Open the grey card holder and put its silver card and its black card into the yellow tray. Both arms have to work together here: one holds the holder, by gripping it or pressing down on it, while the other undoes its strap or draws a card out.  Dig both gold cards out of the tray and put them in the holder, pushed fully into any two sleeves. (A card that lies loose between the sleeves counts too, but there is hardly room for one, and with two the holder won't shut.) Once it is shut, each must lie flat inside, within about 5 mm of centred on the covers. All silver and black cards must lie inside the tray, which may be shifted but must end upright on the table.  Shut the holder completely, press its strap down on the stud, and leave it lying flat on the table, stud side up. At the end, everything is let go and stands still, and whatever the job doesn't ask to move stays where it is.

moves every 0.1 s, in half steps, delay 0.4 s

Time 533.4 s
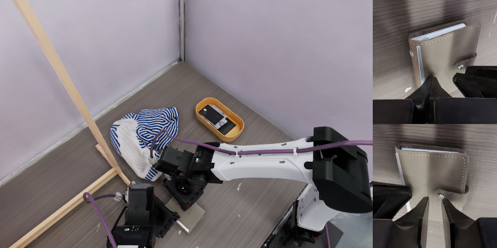C557 R500681295472596497564521573016 L493683288524586546557449564000

R504502507503500498494 L490522483491498505500
R505504509502500496490 L489524481491498505500
R506504510502500496493 L490524483491498505500
R507512508502500496494 L489522481491498505500
R506520506 L490522483491498505500
R506520506 L490522483491498505500
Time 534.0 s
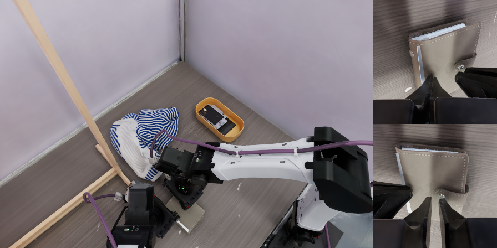C557 R500681295472596497564521573008 L493683288524586546557449564000

R504524507 L490524483491498505500
R502526508 L488522484491498505500
R502528508 L490524483491498505500
R504532507 L490524483491498505500
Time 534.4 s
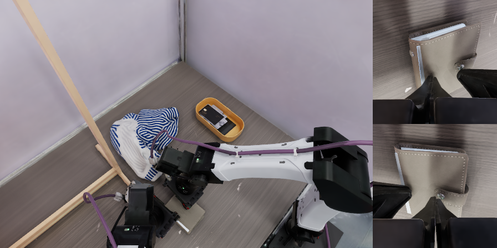C557 R501682294472596497564521573000 L493683288524586546557449564000

R504538507 L490522483491498505500
R504542507 L490522483491498505500
R504542507 L490522483491498505500
R504542507 L488522484491498505500
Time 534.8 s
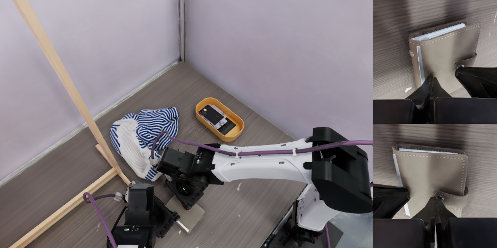C557 R501682294471596497564522573000 L493683288524586546557449564000

R504542507501500495500 L487524482491498505500
R504542507501500495500 L490524483491498505500
R504542507503500494500 L490522483491498505500
R504542507503500494500 L490522483491498505500
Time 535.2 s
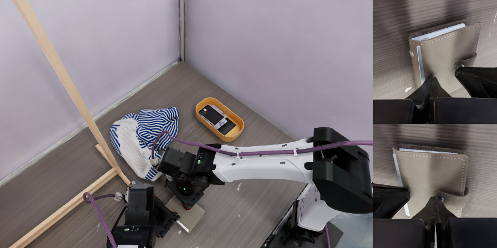C557 R501683294470595497564522573000 L493683288524586546557449564000

R504542507503500494500 L487522482491498505500
R502542508503500494500 L490522483491498505500
R505548509503500494500 L490522483491498505500
R505554509503500494500 L490524483491498505500
R505556509503500494500 L490524483491498505500
R503562510503500494500 L489524481491498505500
R504568511502500492500 L490522483491498505500
R504570511502498492500 L490522483491498505500
R506568510504498491500 L490522483491498505500
R504568511504498491500 L488524484491498505500
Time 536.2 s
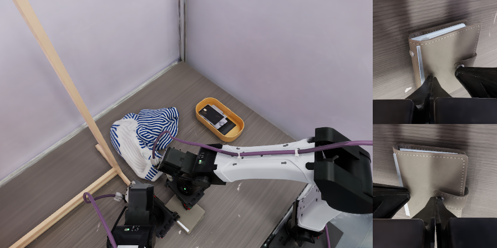C557 R501683294469595497564523573000 L493683288524586546557449564000

R504568511506498490500 L490524483491498505500
R505568513506500490500 L490522483491498505500
R504568511506498490500 L490522483491498505500
R504568511506498490500 L490524483491498505500
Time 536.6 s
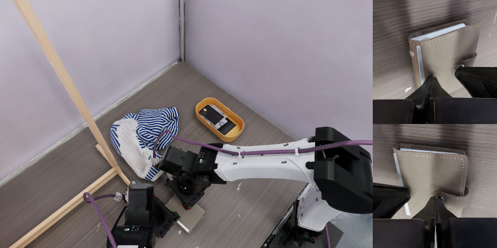C557 R501683294469595496564524573000 L493683288524586546557449564000

R504568511506498490500 L490522483491498505500
R505568513506500490500 L490524483491498505500
R507542512505500493500 L490522483491498505500
R506516510505500493500 L489524481491498505500
R506492510505498493500 L492498486493496504500
R508468509503498494500 L496472489495496503500
R519452517501498495527 L492452482497494502520
R526440524501498497527 L488432475497494499520
R532436532500498500540 L481418460501496497540
R539438535500498500532 L475408450502498496536
R540442533498496501540 L476396451510500494540
R542444529496494500540 L471396450510500494540
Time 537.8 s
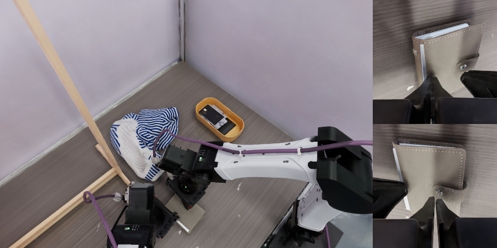C557 R503679295471596496565523573025 L493682287522587544557452567018

R529458518497494499527 L481420463510502494531
R515470510497492499513 L494444478509504492518
R504484500497492499500 L505466488507504492500
R500490500498494501500 L508472493507504492500
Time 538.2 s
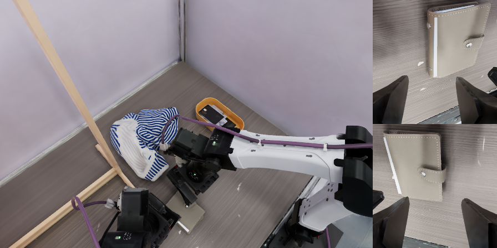C557 R508672300470595497566524571067 L490675280520589541557455569063

R497490499 L508470498508502491500
R497490502 L507468500509502492500
R497490502 L507468500511502491500
R497490502 L505470504510502494500
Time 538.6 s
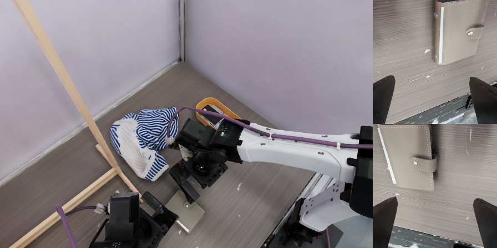C557 R511669302470595495566524571087 L487670277519589541558456569087

R497494502 L505478504509502495500
L502490508
L502502508
L500504507
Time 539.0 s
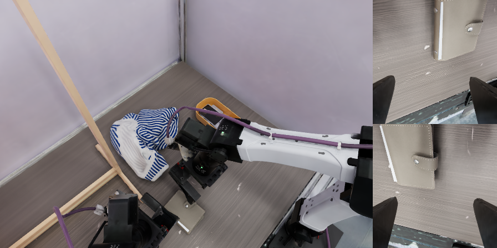C557 R511668302469595495564525573087 L487668276521588542557454568087

L499504505
L499506503
L498506501
L498506501
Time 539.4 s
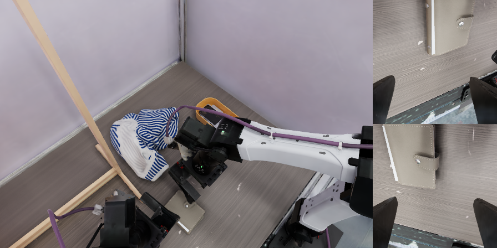C557 R510667302469595494564525573087 L488666276523587545556451566087

L498506501
L500506500
L499506498
L499506498
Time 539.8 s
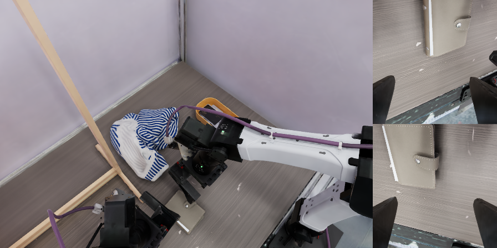C557 R510667302469595494564525573087 L488666277523586545557450566087

L497506499
L498506501
L500506500
hold
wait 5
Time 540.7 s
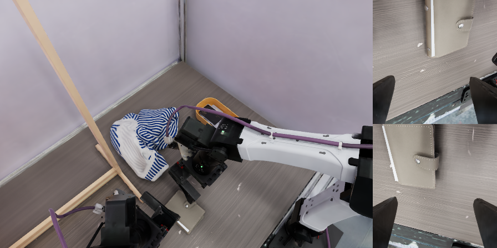C557 R510667302469595494564525573087 L488667277523586545557451566087

hold
hold
hold
hold
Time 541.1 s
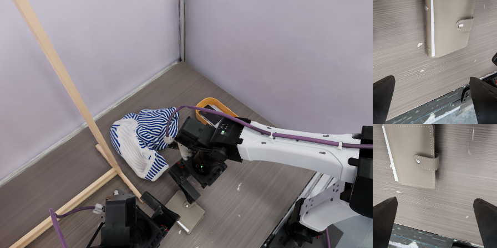C557 R510667302469595494564525573087 L488667277523586545557451566087

hold
hold
hold
hold
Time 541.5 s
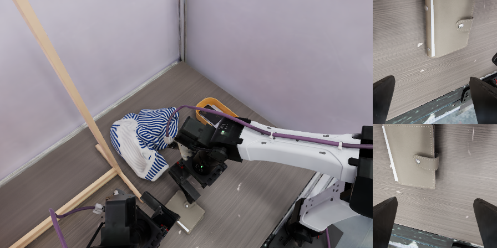C557 R510667302469595494564525573087 L488667277523586545557451566087

done
